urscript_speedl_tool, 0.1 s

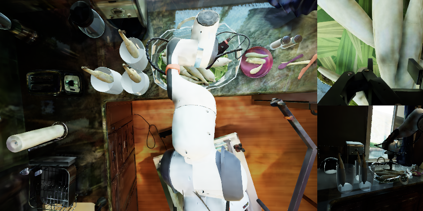R 159 780 212, 10 99 -12, -65 -3 -76, 55. Camera 1066, -7 100 -6, 100 7 0

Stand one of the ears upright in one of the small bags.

speedl(in_tool([-0.004, -0.030, 0.038, -0.06, -0.01, 0.21]), a=5)
rq_move(94)
